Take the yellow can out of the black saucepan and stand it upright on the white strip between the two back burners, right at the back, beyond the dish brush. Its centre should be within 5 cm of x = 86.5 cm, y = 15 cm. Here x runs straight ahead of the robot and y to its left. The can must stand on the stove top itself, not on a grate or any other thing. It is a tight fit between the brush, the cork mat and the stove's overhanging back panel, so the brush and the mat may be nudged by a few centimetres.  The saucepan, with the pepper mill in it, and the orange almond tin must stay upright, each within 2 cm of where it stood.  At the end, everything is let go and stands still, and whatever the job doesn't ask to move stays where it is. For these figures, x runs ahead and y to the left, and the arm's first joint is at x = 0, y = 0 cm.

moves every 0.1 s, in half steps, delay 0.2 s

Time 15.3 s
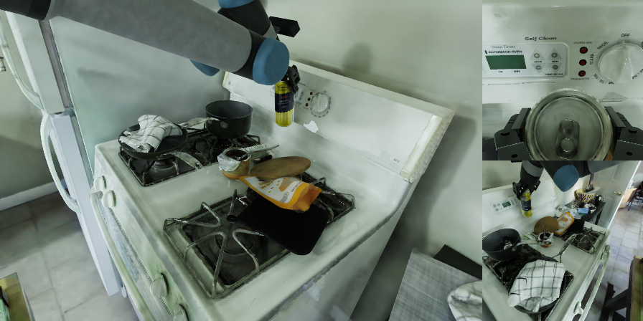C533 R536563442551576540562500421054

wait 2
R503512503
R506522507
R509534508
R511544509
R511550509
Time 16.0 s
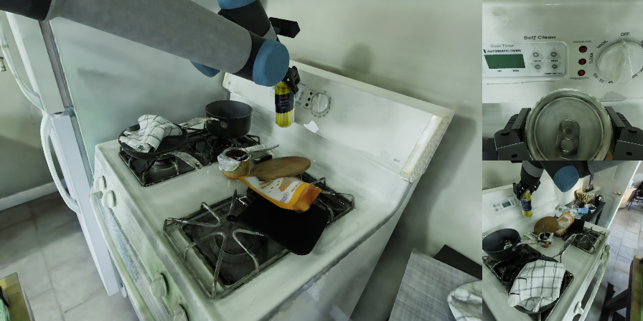C533 R536564442552575541562500421054

R512554511
R511556509
R511556509
R511558509
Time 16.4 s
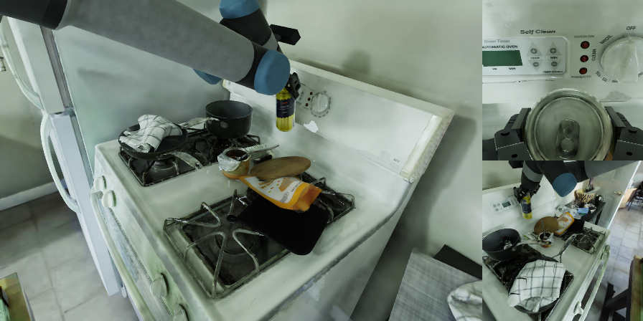C533 R537568443552575541562500421054

R511558509
R511558509
R511560509
R513560509
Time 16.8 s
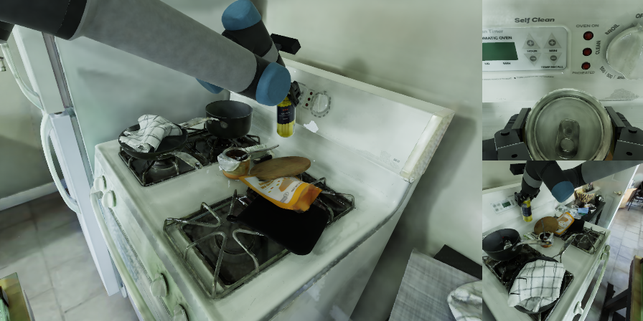C533 R539574445552575541562500421054

R513558511
R511556509
R511554509
R510550507
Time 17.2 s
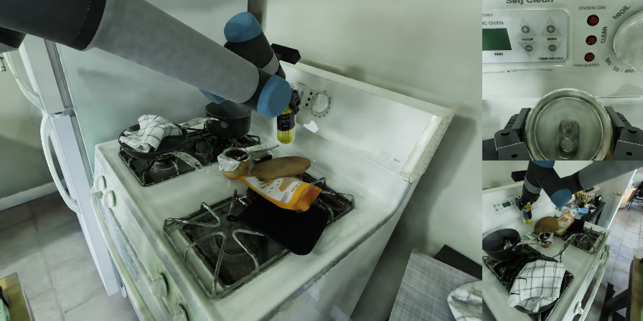C533 R540581446552576541562500421054

R509546508
R508542506
R508538506
R508536506
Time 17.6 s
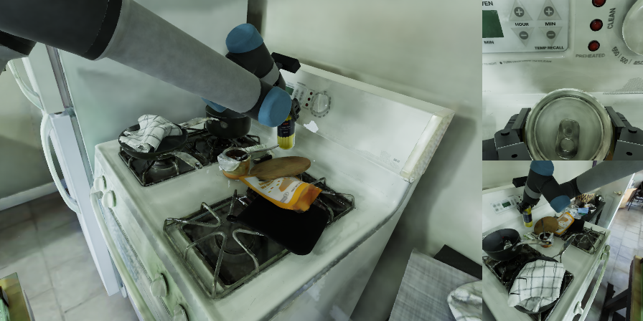C533 R541585446552576540562500421054

R508534506
R507532504
R506528505
R506526505
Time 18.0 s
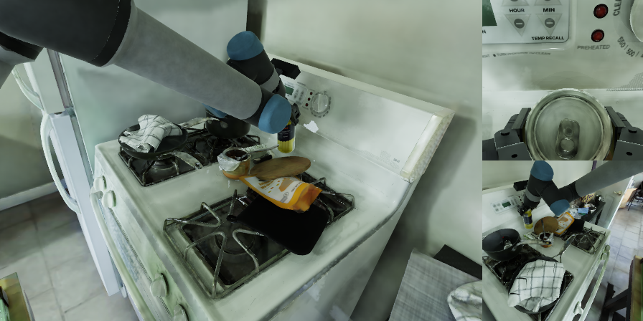C533 R541589447551576540562500421054

R506524505
R506522505
R505520503
R505518503
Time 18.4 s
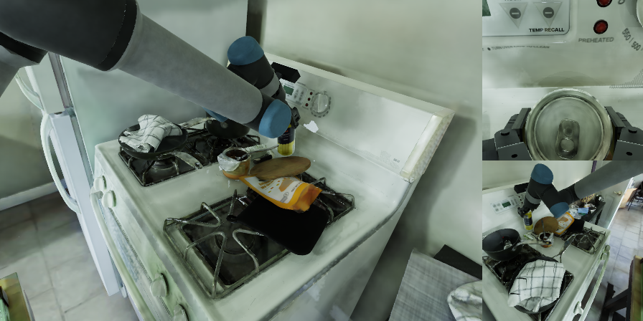C533 R542591447551576540562500421054

R505516503
R505514503497500503490
R505514503494500508490
R506514505491500511490
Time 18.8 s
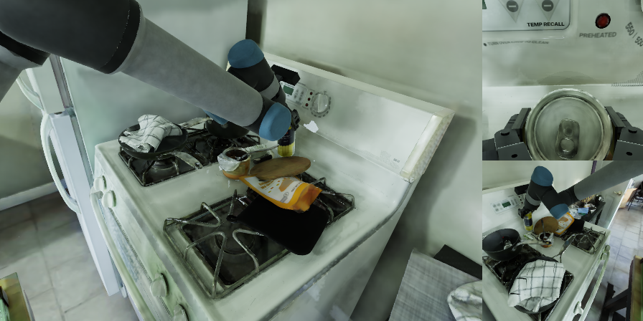C533 R542593447551576540562500421054

R506514505487500514490
R505514503489500513490
R503514503486500517490
R502514501485500519490
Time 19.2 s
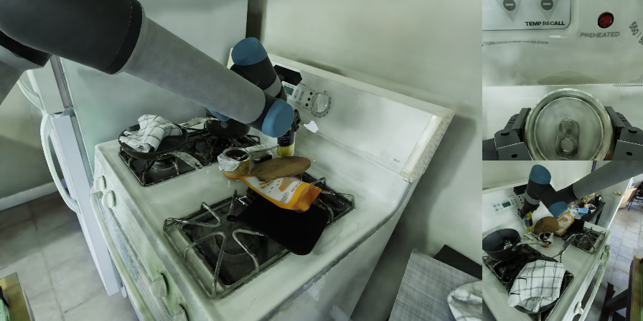C533 R542594447548579538562500421054

R502516499483500521490
R502516501486500517490
R502514501491500513490
R505514503494500508490
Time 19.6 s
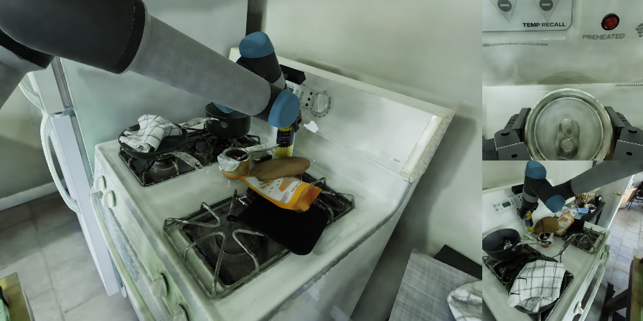C533 R542594448542585533562500421054

R505514503
R505512503
R503510503
R502510501
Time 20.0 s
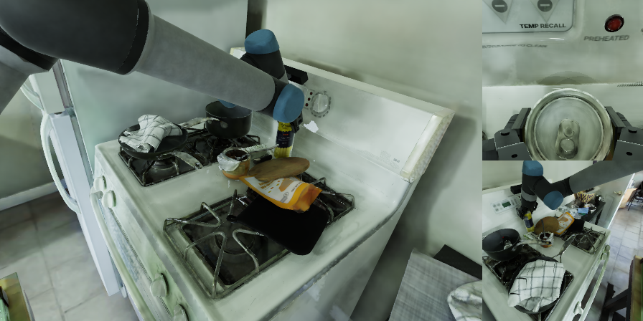C533 R543595448539587531562500421054

R502508501
R502508501
R502508501
R502506501
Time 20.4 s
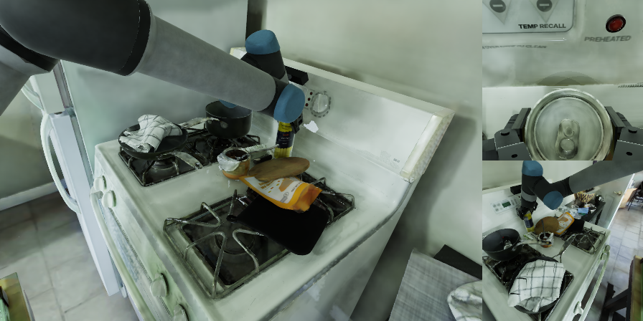C533 R543596448539587531562500421054

hold
hold
hold
R499500498500500500531
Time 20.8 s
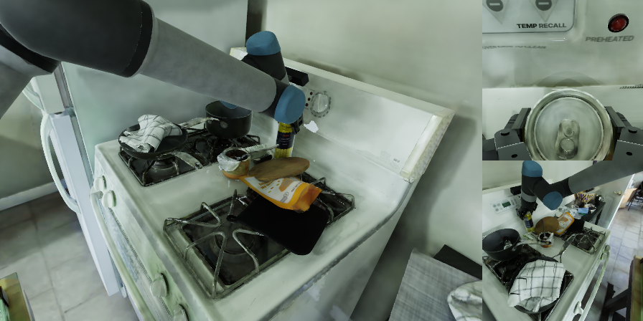C533 R543596448539587531562500421054

R498500499500500500531
R498500499500500500531
R498500499500500500531
R498500499500500500530
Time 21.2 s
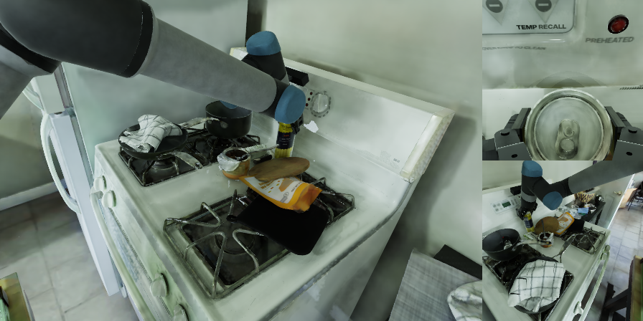C533 R543596448539587531562500421055

R499500498500500500515
hold
hold
hold
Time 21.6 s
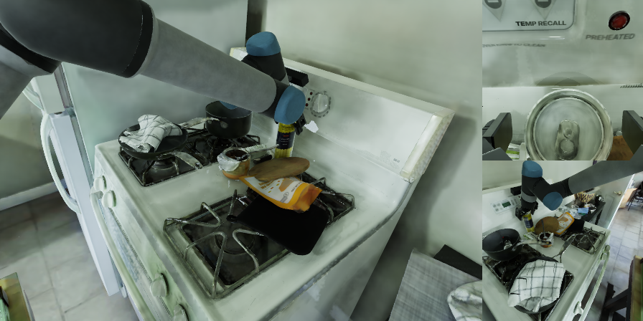C533 R543597448539587530562500421085

R500496500
R500496500
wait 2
R495488497
R490478495
R487468491
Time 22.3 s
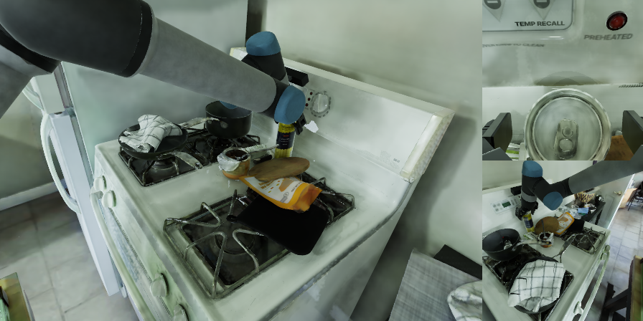C533 R543596448539587531562500421085

R484464488
R482460487
R482460487
R480458487
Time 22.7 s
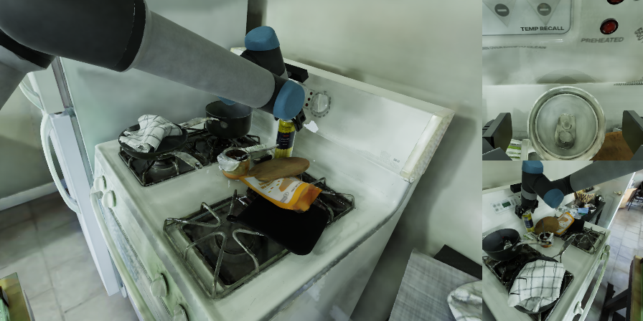C533 R542592447539587531562500421085

R480458487
R484468488
R482468488
R482468488
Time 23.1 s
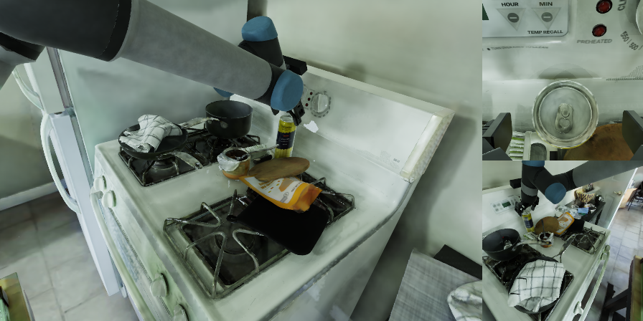C533 R539587445539587531562500421085

R482464488
R480462487
R480460487
R480458487
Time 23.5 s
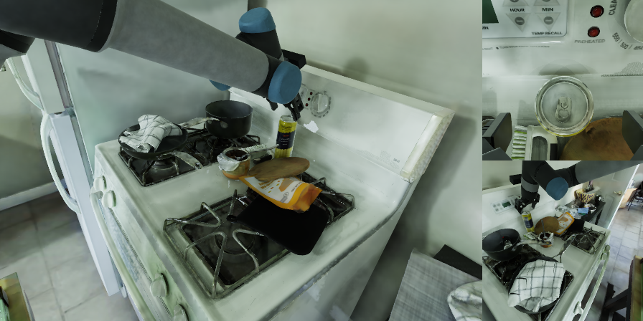C533 R538582443539587531562500421085

R480458487
R480458487
R482468488
R488478493
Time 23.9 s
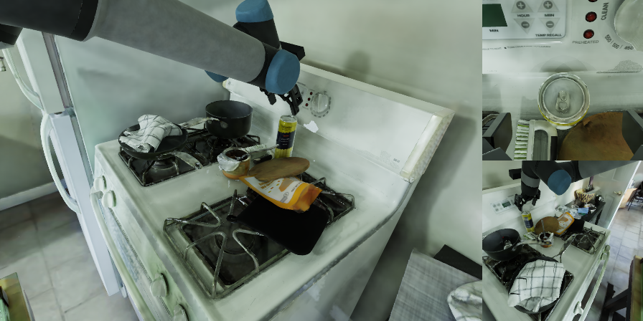C533 R536577442539587531562500421085

R491488496
R493496498
R496500499
R496502501
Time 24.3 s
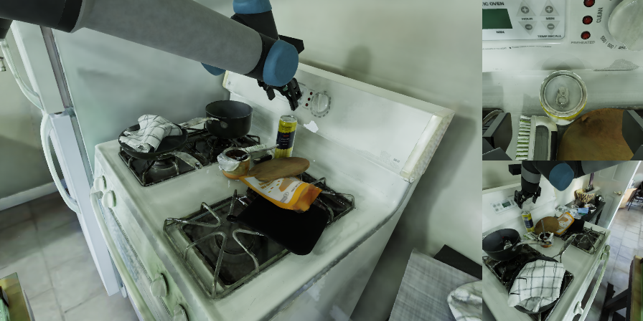C533 R535574441539587531562500421085

R496502501
R496502501
hold
hold
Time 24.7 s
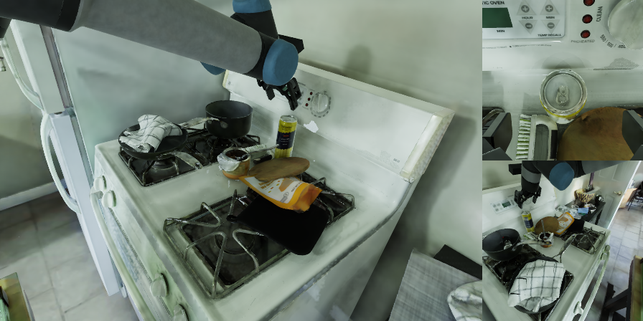C533 R534575441539587531562500421085

hold
hold
hold
hold
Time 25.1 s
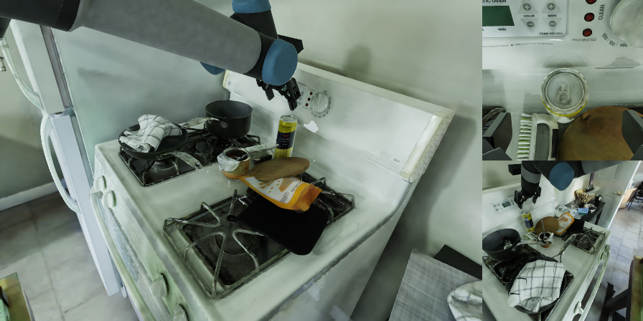C533 R534575441539587531562500421085

hold
hold
hold
hold
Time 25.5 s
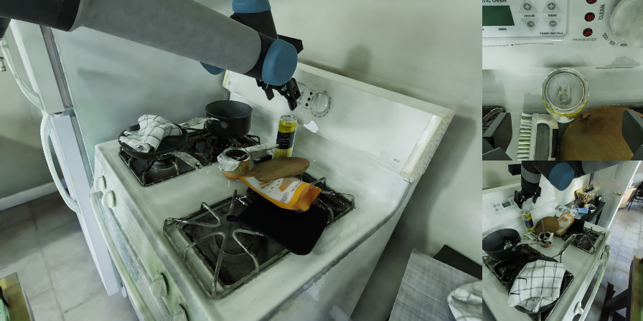C533 R534575441539587530562500421085

done
